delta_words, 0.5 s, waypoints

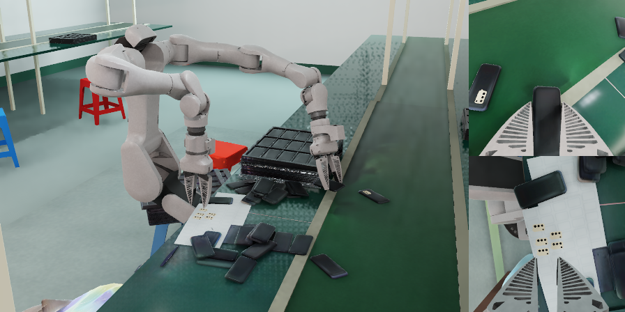R -118 733 1563, 0 100 0, 91 0 -42, 37. L 352 738 1721, 18 89 -42, -83 -9 -55, 52. Camera 799, 0 34 94, 100 0 0

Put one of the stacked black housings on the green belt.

R right 0 tipaway 0 open 1 L right 30 down 1 near 8 tipnear 2 ccw 8 tipright 4 close 5
